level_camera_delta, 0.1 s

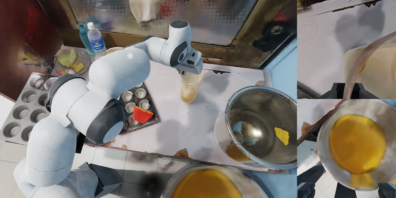R 205 650 -171, 1 100 -1, 63 -2 -78, 78. L 175 735 492, 21 97 -13, 84 -24 -48, 6. Camera 966, 0 91 42, 100 0 0

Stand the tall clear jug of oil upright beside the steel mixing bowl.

L522488462503497503494
